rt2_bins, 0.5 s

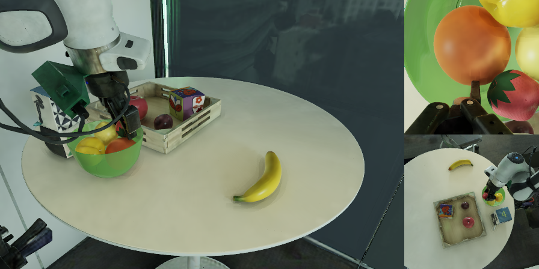R 484 6 87, 31 14 -94, 19 96 20, 58. Camera 147 -429 368, 72 49 -49, 57 -82 3

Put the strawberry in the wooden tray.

0 128 129 128 128 128 129 203
